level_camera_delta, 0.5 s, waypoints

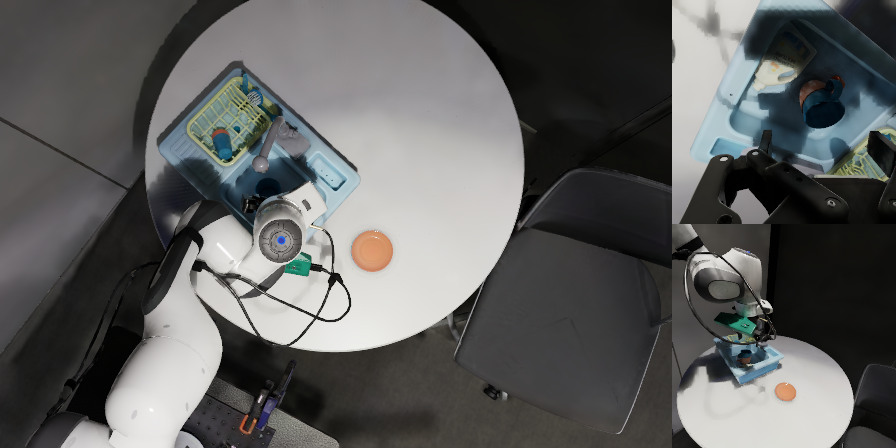R -121 1299 201, -10 94 32, -97 -17 18, 84. Camera 1480, 0 99 12, 100 0 0

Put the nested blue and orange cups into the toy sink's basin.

R501498502500499500501
